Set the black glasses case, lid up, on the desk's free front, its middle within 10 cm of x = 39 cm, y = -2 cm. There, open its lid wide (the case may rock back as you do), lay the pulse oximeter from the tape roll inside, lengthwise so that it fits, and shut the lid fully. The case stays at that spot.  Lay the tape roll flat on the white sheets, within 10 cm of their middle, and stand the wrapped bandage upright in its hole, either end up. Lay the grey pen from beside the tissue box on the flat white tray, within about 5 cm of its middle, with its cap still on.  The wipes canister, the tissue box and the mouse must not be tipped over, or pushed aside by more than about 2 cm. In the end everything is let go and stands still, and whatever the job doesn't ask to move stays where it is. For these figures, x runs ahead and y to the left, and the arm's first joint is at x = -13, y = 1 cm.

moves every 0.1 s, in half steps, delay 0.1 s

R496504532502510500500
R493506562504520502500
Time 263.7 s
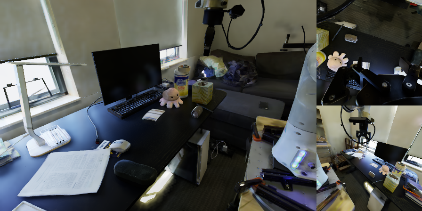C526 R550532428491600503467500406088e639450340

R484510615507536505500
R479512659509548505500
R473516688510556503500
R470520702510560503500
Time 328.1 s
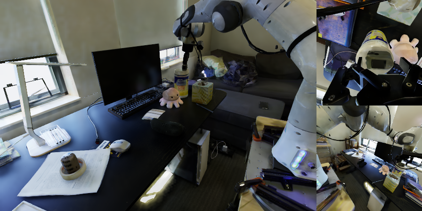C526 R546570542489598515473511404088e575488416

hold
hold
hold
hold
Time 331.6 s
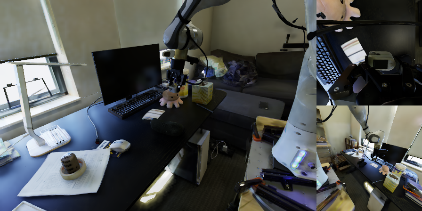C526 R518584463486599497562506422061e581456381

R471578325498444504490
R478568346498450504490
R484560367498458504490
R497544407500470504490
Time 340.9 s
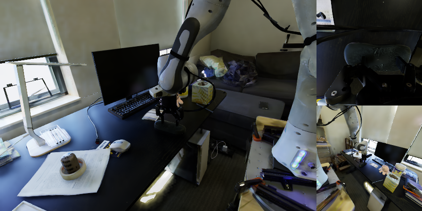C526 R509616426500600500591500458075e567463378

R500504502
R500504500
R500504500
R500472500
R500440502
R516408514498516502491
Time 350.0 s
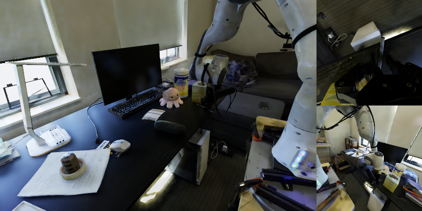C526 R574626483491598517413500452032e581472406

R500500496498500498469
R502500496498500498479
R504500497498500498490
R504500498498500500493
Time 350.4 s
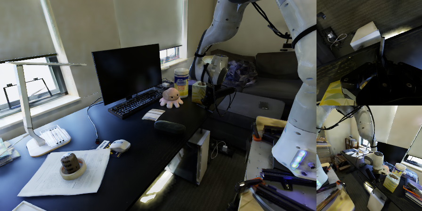C526 R573625482491598517413501451007e580472406

R504500498498502500493
R502500498498502500493
hold
hold
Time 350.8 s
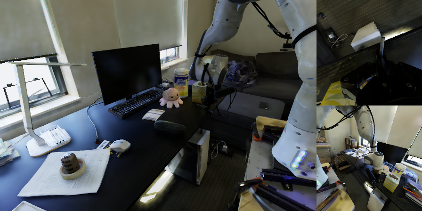C526 R574625482492598517413501451007e580472406

hold
hold
R498472500
R498444500
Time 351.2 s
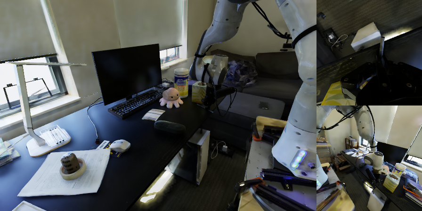C526 R574625482492598516412501452007e580471405

R485406494
R467370488
R436342464503498506493
R413328437503496508493
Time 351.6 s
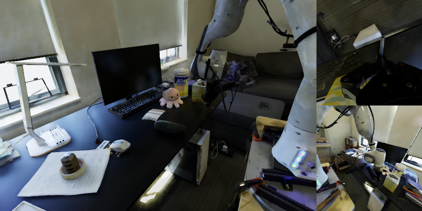C526 R573614482495599515413503451007e580465396

R396354395499494508493
R386384363497490510493
R384418341495488509493
R385436335495486509493
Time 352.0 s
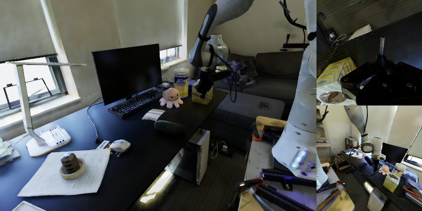C526 R560599469495599514415503448007e584454381

R387444337495486511493
R386444341495486511493
R385444347494486513493
R381442351494486513493
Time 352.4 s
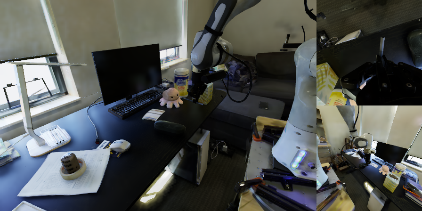C526 R544594444495599510419501442007e594448371

R377444352494484513493
R372448356495484511493
R370452357495482511493
R368458361495482509493
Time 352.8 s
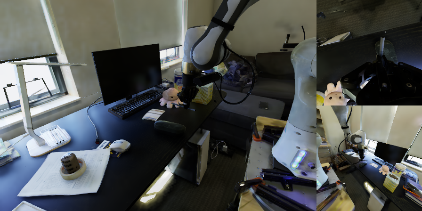C526 R527590421492600505424497435007e600446366

R363462365495482509493
R357466368495484509493
R348468371495484509493
R344476374495484509493
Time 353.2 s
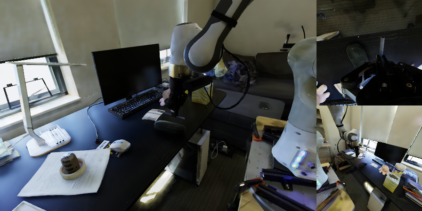C526 R511587398489599502431493428007e598446362

R338484376495482509493
R336492375495482507493
R332496375495482507493
R328500374495482507493
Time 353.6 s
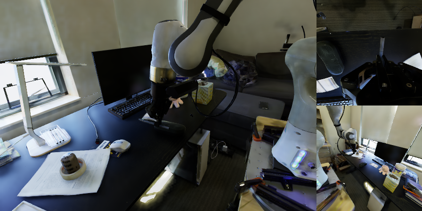C526 R492585378486599498439490422007e590448357

R326504374495484507493
R324508372495484507493
R320514372495484507493
R318520369493484507493
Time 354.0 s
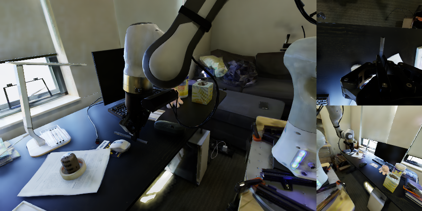C526 R472586359484599496447488416007e577453352

R314528371493486509493
R314532371493486509493
R312540375493488509493
R310544374493488509493
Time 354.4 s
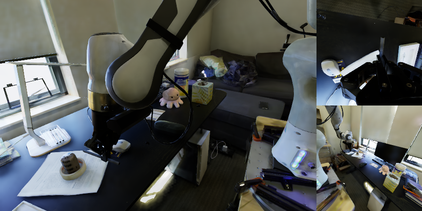C526 R451590341481598494454486412007e562463346

R307548376493488509493
R307552376493488509493
R318548387493488509493
R329544397495490509493
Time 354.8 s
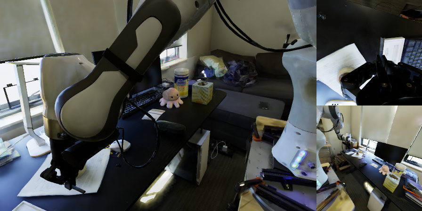C526 R427599323480597491461483409007e546481340

R360532421495492509493
R387518438495494509493
R418504460495498507493
R441492473495498505493
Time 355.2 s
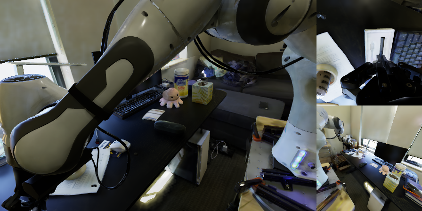C526 R415605315478597490464483408007e539496337

R458486481493500505493
R468482484493500505493
R471482486493500505493
R475484489496500503493
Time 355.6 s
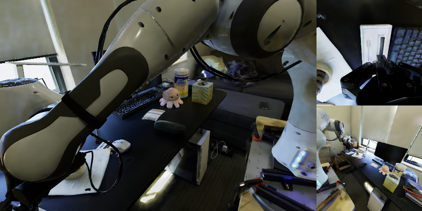C526 R411605313478597490465483408007e537501337

R479486489496500503493
R483490490
R491494493
R497498496
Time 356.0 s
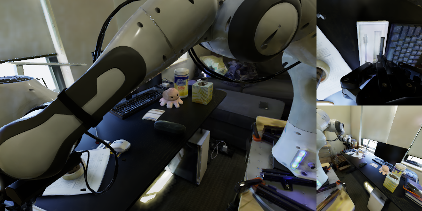C526 R409603312476596489465481408007e536502337

hold
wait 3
R508524503
R511550505500502500493
R513572508
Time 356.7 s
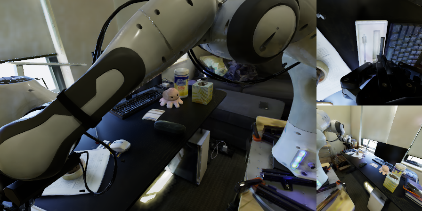C526 R409604312476596488465480408007e536504337

R511584507
R503574504
R500560502497502506493
R494540501497502506493
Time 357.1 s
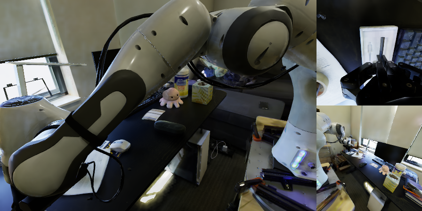C526 R411616313478597489464482409007e535508337

R492526499497502506493
R488512499497500506493
R488502499497500506493
R488500499499500506493
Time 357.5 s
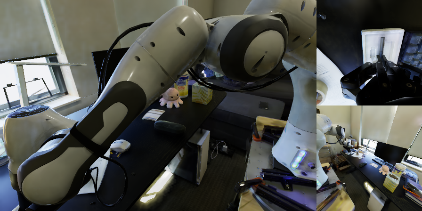C526 R412621313478597489464481409007e534511337

R490500499499500506493
R490502499499500506515
R490502499499500506515
R492502499499500506515
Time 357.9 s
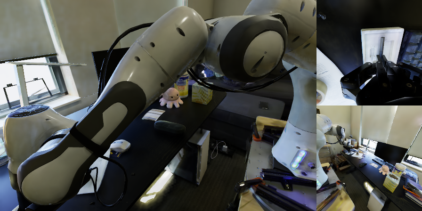C526 R411620313477597488464481409012e534511338

R496502500500500504506
R500504500
R502504498
R504504498
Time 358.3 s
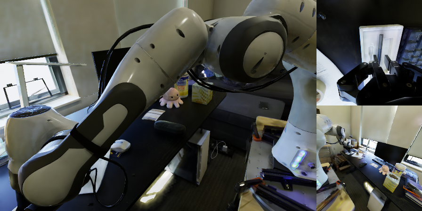C526 R410620313475596488464480409022e534511338

R504504500
R506504501
R506504501
R506504501
R506504501
R506504501
R506504501
R506504501
R506504501
R506504501
R506504501
R506504501
R504472500
R504442500
R514398504500498498519
R525360507500498498519
R549336512500498496536
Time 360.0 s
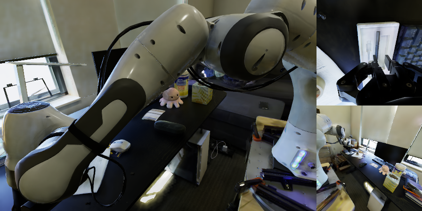C526 R408613312473595487464478409034e536506338

R573330517503498492526
R580358518503498490517
R580390518503498488507
R569432516503498490500
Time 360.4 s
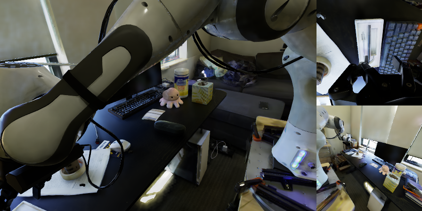C526 R410594313471595487464477410061e540493339

R555464515503498490500
R543482513505498491500
R533486510503498492500
R527484509503498494500
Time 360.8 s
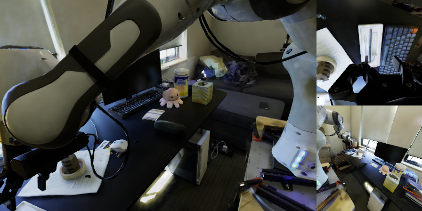C526 R415590313473595487464477410061e543486339

R523480509503498494500
R519478508
R515482508
R509488505
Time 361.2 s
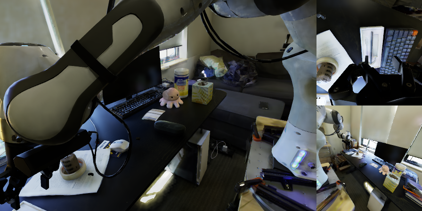C526 R417589314475596487464478409061e544484339

R503498504
R500506502
R496508502
R494506499
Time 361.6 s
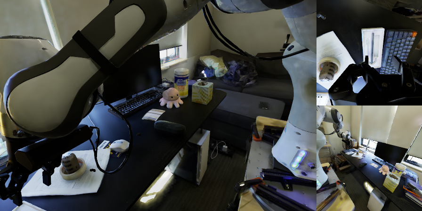C526 R419587315476596487464479409061e545483340

R492504499
R492504499
R492504499
R492504499
R492502499
R492502499
R492502499
R492502499
R492502499
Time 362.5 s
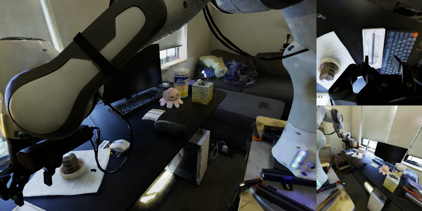C526 R419588315477596488464480409061e545483340

R492500499
R492500499
R494498499
hold
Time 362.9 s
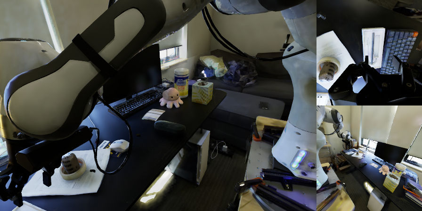C526 R418588315476596488464480409061e545483340

hold
hold
hold
hold
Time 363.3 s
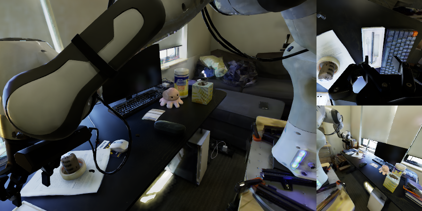C526 R418588315476596488464479409061e544484340

hold
hold
hold
hold
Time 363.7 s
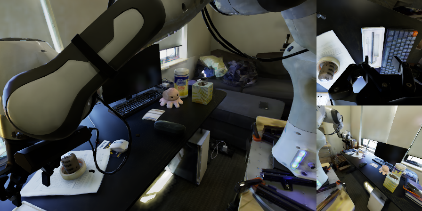C526 R418588315476596488464479409061e544484340

hold
hold
hold
hold
